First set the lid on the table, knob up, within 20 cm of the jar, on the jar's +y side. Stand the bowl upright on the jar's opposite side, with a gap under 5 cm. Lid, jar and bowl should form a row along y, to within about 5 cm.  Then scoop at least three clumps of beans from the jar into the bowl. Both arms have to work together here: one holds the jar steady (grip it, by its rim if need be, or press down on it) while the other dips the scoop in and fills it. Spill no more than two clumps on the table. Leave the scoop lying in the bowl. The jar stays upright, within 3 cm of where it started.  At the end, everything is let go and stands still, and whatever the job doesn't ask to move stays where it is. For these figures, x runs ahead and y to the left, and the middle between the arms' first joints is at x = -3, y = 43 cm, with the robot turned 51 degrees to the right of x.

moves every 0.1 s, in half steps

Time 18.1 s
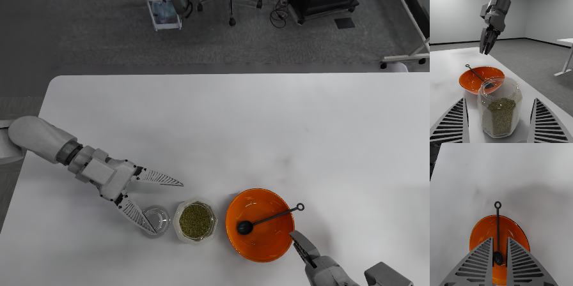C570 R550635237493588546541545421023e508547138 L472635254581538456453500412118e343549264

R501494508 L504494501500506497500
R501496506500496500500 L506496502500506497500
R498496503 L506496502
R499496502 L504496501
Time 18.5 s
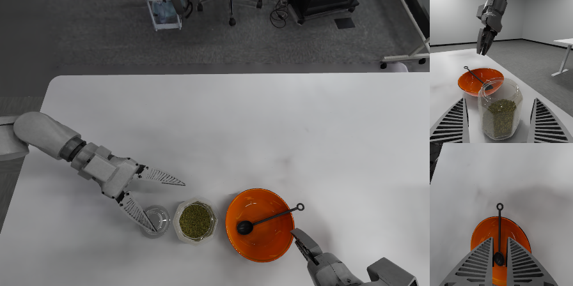C570 R550634238492589546543544421023e509546140 L473635255581537454450500413118e345550265

hold
hold
R496500499
R496500499
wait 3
R498510506 L504502495501496498500
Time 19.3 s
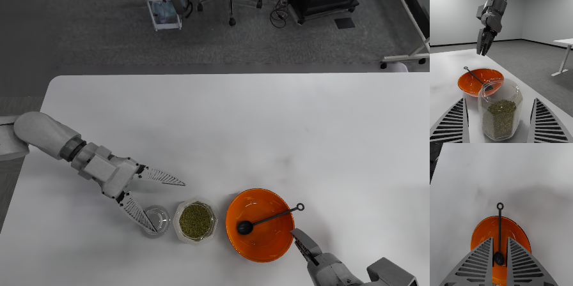C570 R550634238492588546543545422023e509546140 L473634255581537454451500413118e345550265

R496522512 L506504492501492498500
R496526515 L505506487500490500500
R499524517502500501500 L505508487500490500500
R502524517 L506512489499490502500
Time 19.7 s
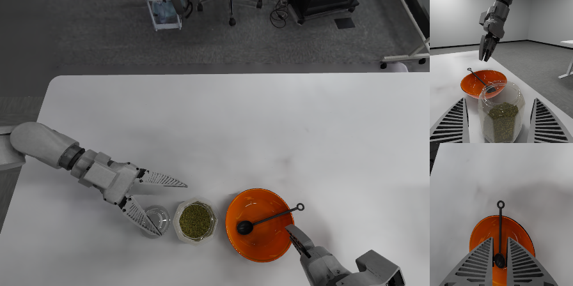C570 R549640240491588546543545422023e509548143 L475634253584536459456502410118e343550262

R503514510 L502510494499492502500
R501516511 L502508491499492502500
R502522514 L503510490499490502500
R499524517 L504512488499490502500
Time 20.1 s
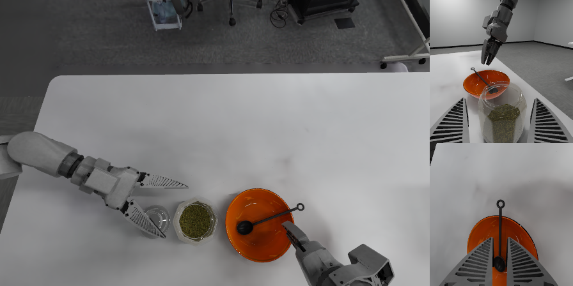C570 R548644242490588546543546422023e508548147 L477635252586536464461501408118e342551258

R501524518 L505512487500490503500
R502526517 L507510488502490501500
R503514512 L503508490500494500500
R503514512 L503510490499494502500
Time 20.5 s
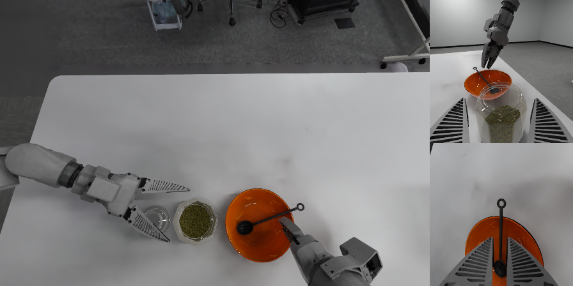C570 R547648244490588546543546422023e507549150 L479636250588536469466502406118e341552255

R503520512 L509510492499492502500
R502522514 L509512489499492502500
R503520515 L507512491500494500500
R503518515500502500500 L507512491500494500500
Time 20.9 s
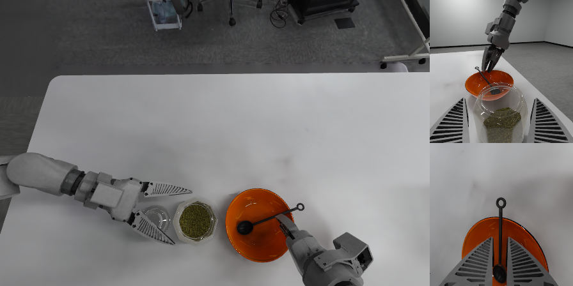C570 R547652246490588546543546422023e507549153 L481637249590535473471502404118e341553252

R503516512 L508510493
R504508508 L504506495
R504508508 L504508498
R505512509 L508510499
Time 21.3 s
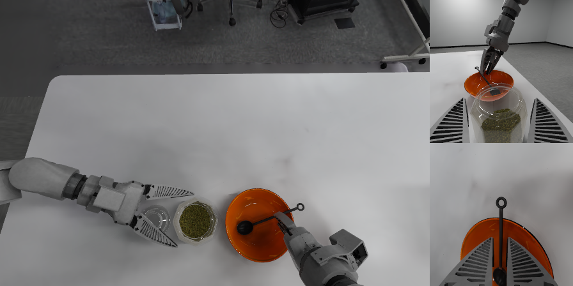C570 R546655248490588546542546422023e506549156 L482638247590535474472501404118e342554251

R505512509 L511510499500498503500
R505510509 L511508499
R504510508 L510506497
R504508508 L508506499
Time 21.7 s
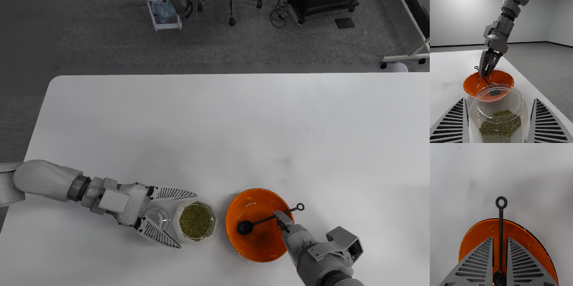C570 R546657249490588546542546422023e506549158 L484639247590536474472501404118e343555250

R505508507 L507508501
R506506505 L504510501
R505504504 L504508501
R505504504 L504508501
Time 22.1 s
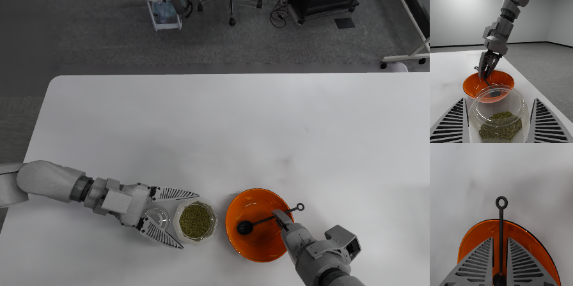C570 R546658250490588546542546422023e506549160 L486639247590536474472501404118e344556250

R505506504 L504510501
R506506505 L504510501
R505504507 L506508499
R505504507 L506508499
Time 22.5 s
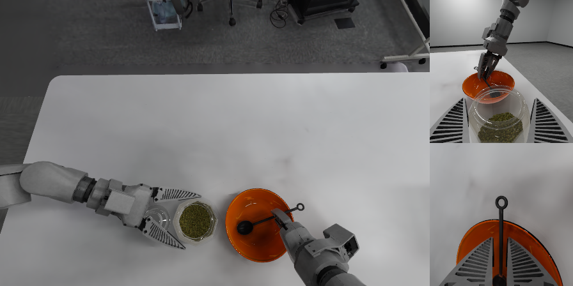C570 R546659250490588546542546422023e506549161 L487640246590536474472501404118e345556250

R503506505 L506510499
R505506504 L504510501
R506506505 L504510501
R506506505 L506510499
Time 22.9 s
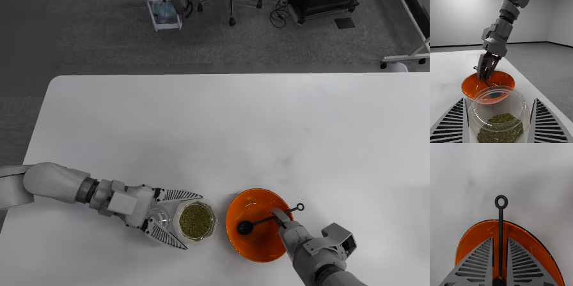C570 R546661251490588546542546422023e505549162 L488640246590536474472501404118e346557250

R506502505 L504508501
R505500504 L502506501
R506500502 L499506502
R506500502498500499495 L499506502502498501495
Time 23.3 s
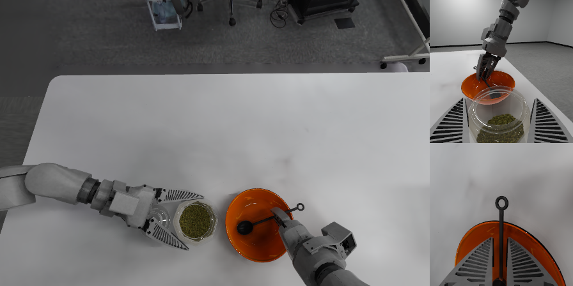C570 R546661251490588546542546422022e505549163 L489640246590536475472501404118e347557250

R504500501498500499495 L499506502502498501495
R502500501500500500491 L498506499500500500491
R500502497500500500492 L498504499500500500491
R500502497500500500494 L500502500500500500491
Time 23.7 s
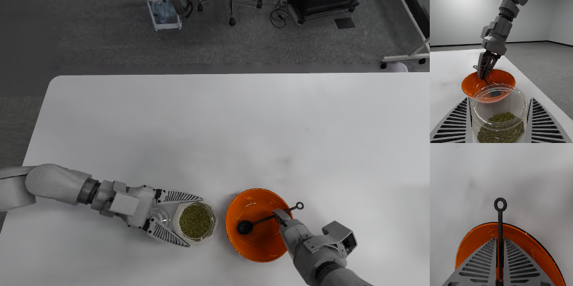C570 R547661252490588546542546422009e505549163 L488641246590536475473501404105e347557250

R500502497500500500495 L502498501500500500491
R500502497500500500495 L500498500500500500491
R500502497500500500495 L500498500500500500495
R498502499500500500495 L500498500500500500495
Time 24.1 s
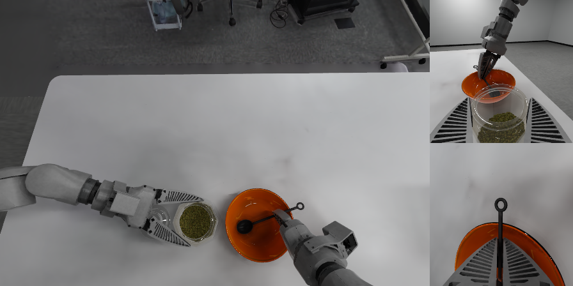C570 R547661252491588546542546422007e505549163 L489641246590536475473501404104e347557250

R498502499500500500495 L500500500500500500495
R498502499500500500506 L500500500500500500506
hold
hold
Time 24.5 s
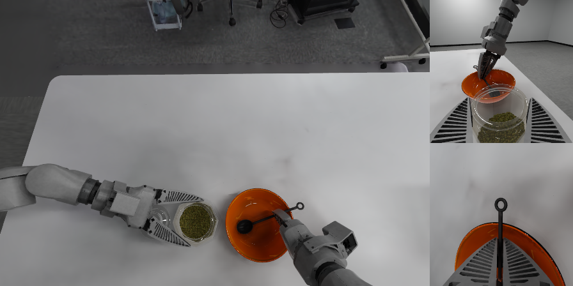C570 R547661252491588546542546422007e505549162 L489641246590536475473501404104e347557250

hold
R494460501506490489500
R489418504510480477500
R483400502513476474500
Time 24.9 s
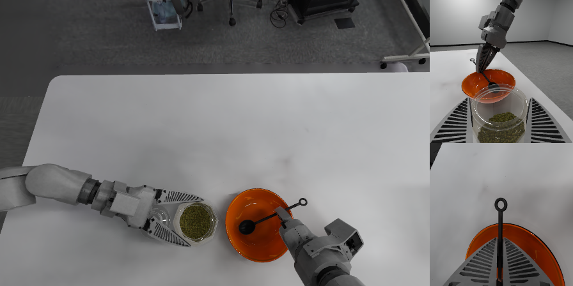C570 R546650253495587550554544428007e506550151 L489641246590536475473501404104e347557250

R477404497513474474500
R467404500514474475500
R462408500515476474500
R448416502517476475500
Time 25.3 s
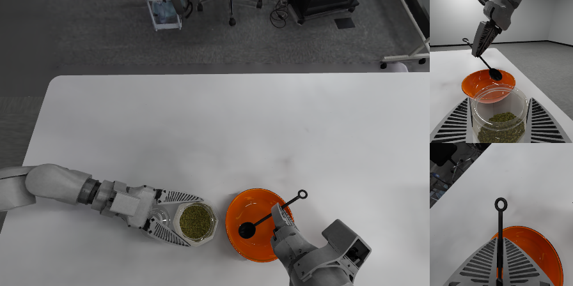C570 R539631255501581558573539444007e505549134 L489641246590536475473501404104e347557250

R435420505516474477500
R419424510517474478500
R411426514520474478500
R401430514522474482500
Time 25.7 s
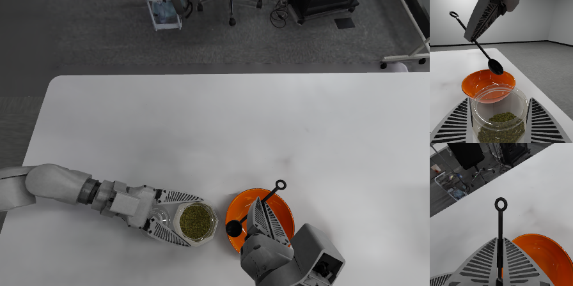C570 R523615258502572569588532464007e503546121 L489641246590536475473501404104e347557250

R401430514522474482500
R403430513522476482500
R404428516524474483500
R405430514525474484500
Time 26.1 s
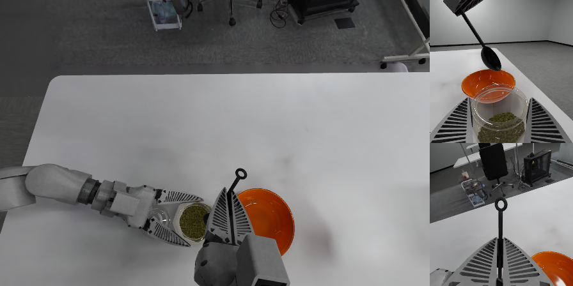C570 R504600262498560580596524485007e500543112 L489641246590536475473501404104e347557250

R405432512525474484500
R438462502513484493500
R474490497
R497502498
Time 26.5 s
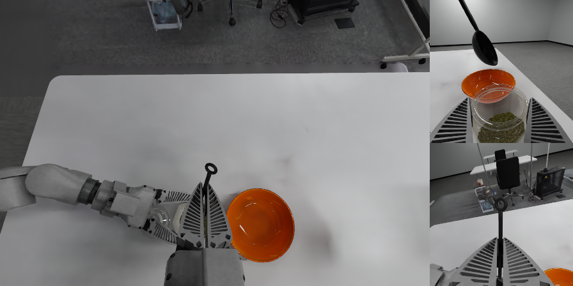C570 R494594262493553584598519496007e498541107 L489641246590536475473501404104e347557250

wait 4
R497510498504500498500
R495522496508500496500
R495532491508500496500
R496534489508500496500
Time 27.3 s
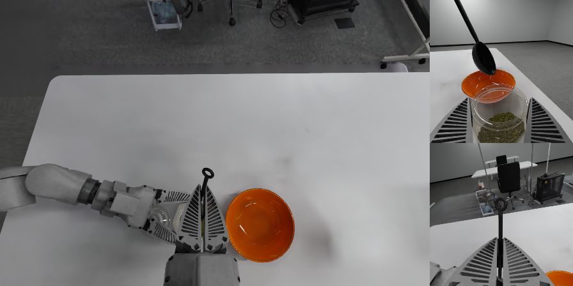C570 R494597262494549587599517497007e495541104 L489641246590536475473501404104e347557250

R496532489508502496500
R495532491508502496500
R493528492507500498500
R493528492507500498500
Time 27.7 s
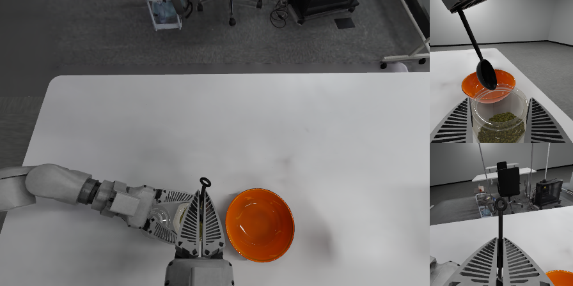C570 R493603260496544590599514498007e490542101 L489641246590536475473501404104e347557250

R495528493508500496500
R493530492508500496500
R495530493508500496500
R495530493508500496500
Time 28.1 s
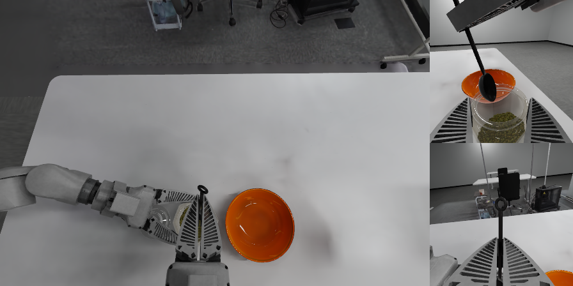C570 R492608259497539592599510499007e486544100 L489641246590536475473501404104e347557250

R495530493508500496500
R495530493508500496500
R497518495507502498500
R497518495507502498500
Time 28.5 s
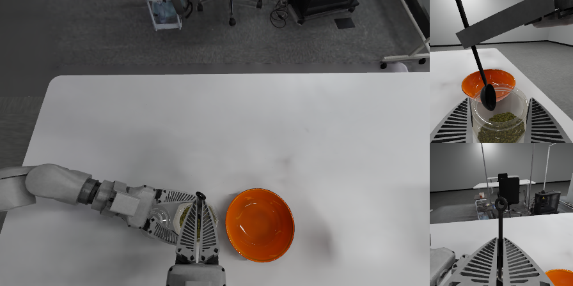C570 R492613257498534594600508499007e482547100 L489641246590536475473501404104e347557250

R495524493507500495500
R495530493508500496500
R494528495508500496500
R494530495508500496500
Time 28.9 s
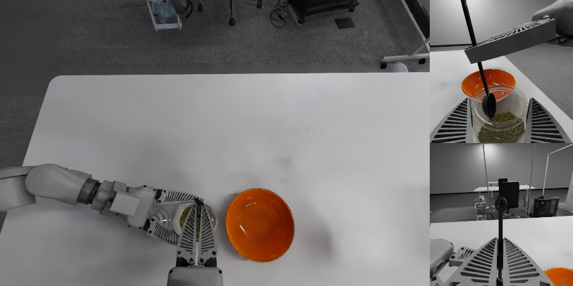C570 R491618256499529596600504499007e478550102 L489641246590536475473501404104e347557250

R494528495508500496500
R495528493508500496500
R495520496507500498500
R497522498
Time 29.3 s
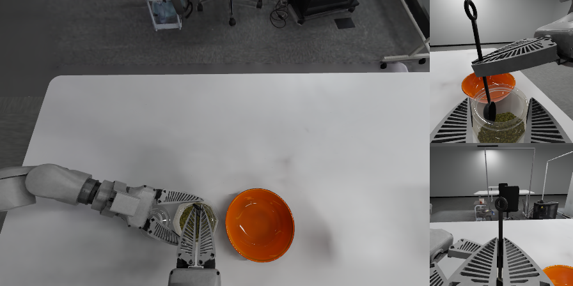C570 R490623254500525597600502499007e474554105 L489641246590536475473501404104e347557250

R496526499504500498500
R496530499
R499526502504500498500
R500524503
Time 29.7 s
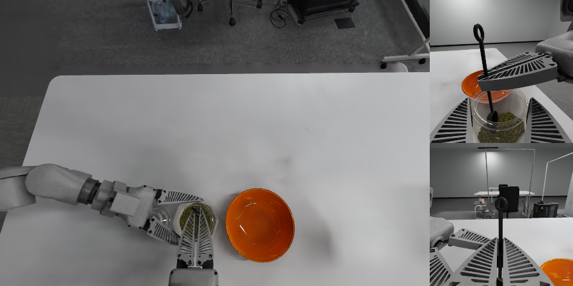C570 R489630253500523597600501500007e470557108 L489641246590536475473501404104e347557250

R500526503505500497500
R500526503505500497500
R500518503
R501510506495500503500
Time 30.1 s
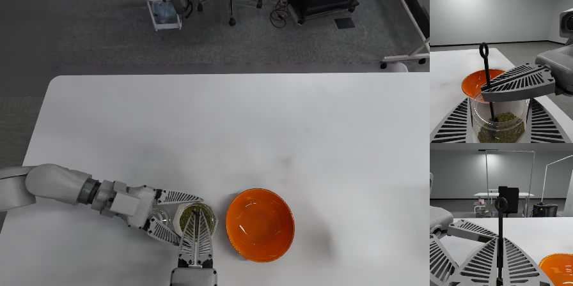C570 R489634253500521598600501499007e468559111 L489641246590536475473501404104e347557250

R501510506484500508500
R504510501476500512500
R505510497476500512500
R508506496477500510500
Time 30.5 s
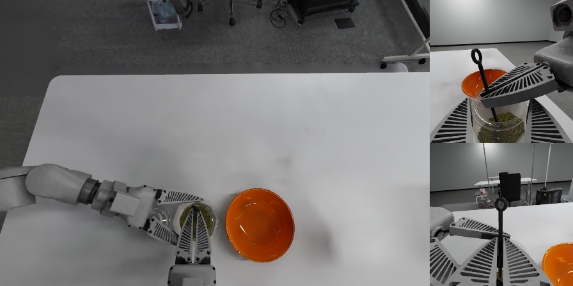C570 R487636253497535594600509499007e473555107 L489641246590536475473501404104e347557250

R511504499477502510500
R511502499477502510500
R511500499477500510500
R512496501477500510500
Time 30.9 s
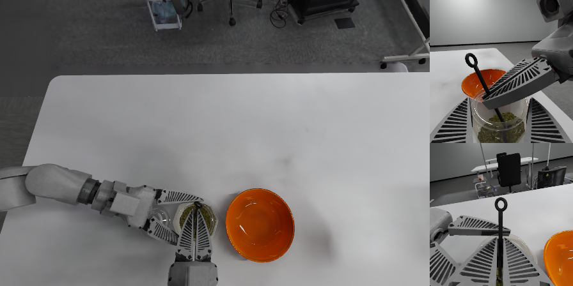C570 R487637252494549587598517497007e480552105 L489641246590536475473501404104e347557250

R513492505477500510500
R514486511477500510500
R516480515478500508500
R520476520481502508500
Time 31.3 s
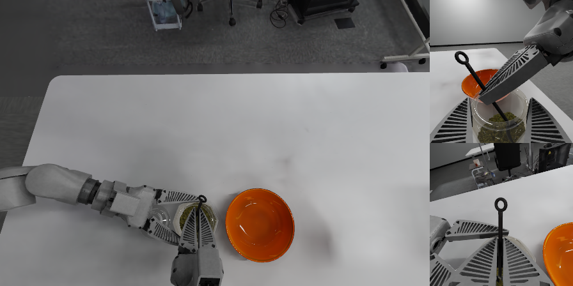C570 R488636254490562578597525493007e486551110 L489641246590536475473501404104e347557250

R518474522484502508500
R520476526483504509500
R525478527480508510500
R527480531481508511500
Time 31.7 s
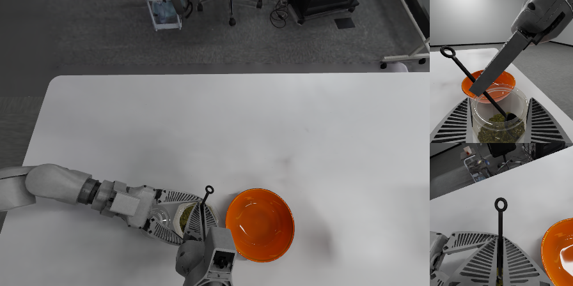C570 R491633257487571569594531485007e491553119 L489641246590536475473501404104e347557250

R525484533481506511500
R520488523489504504500
R522486524491504505500
R521490522486508512500
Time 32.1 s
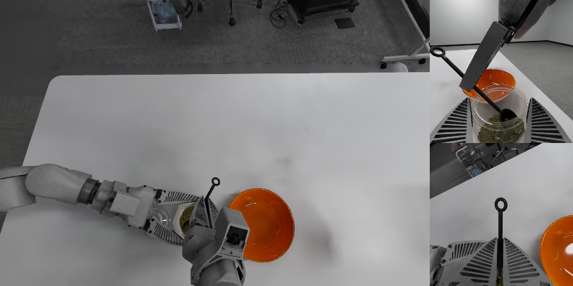C570 R494632260485577562591535478007e495556130 L489641246590536475473501404104e347557250

R523488523489506507500
R519488525489504507500
R523490523484506510500
R521486522489504507500
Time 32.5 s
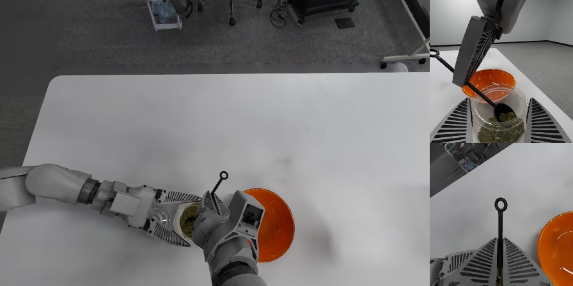C570 R497632263482582554587539471007e497556142 L489641246590536475473501404104e347557250

R518482519489506507500
R520482513484510510500
R519464515488506509500e534476544
R513448513495502503500e540470521
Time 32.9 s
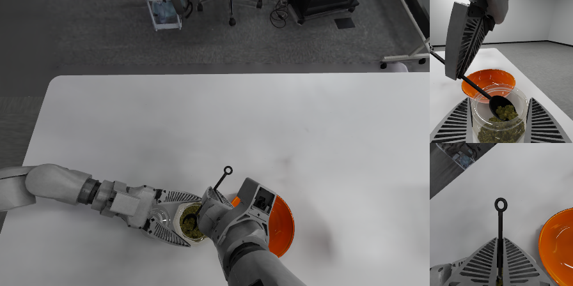C570 R498628265478585548583542464007e501554150 L489641246590536475473501404104e347557250

R518440509
R515438507
R509460505
R509482505e517486495
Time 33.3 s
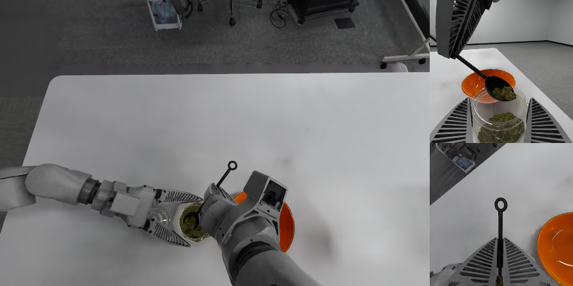C570 R500620266479585548583541463007e505551151 L489641246590536475473501404104e347557250

R504492501e512490494
R505492504
R503492505
R503492505
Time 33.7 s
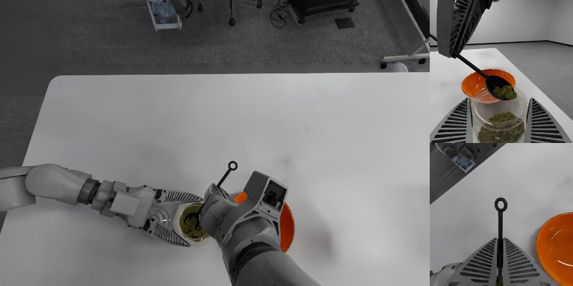C570 R500620266479585548583541463007e506550151 L489641246590536475473501404104e347557250

R503494502
hold
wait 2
R513500500499504502500
R525502497
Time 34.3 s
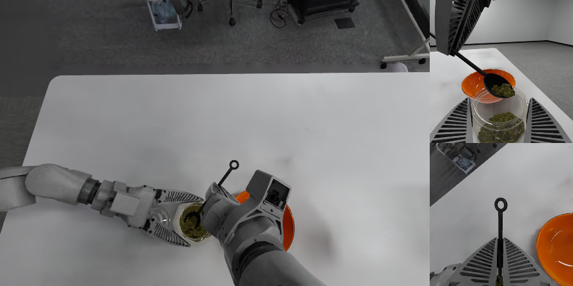C570 R501619266479585548583542462007e507550151 L489641246590536475473501404104e347557250

R532506495499506502500
R533506493497506500500e522480492
R535508494497506500500e525478491
R538502497497506500500
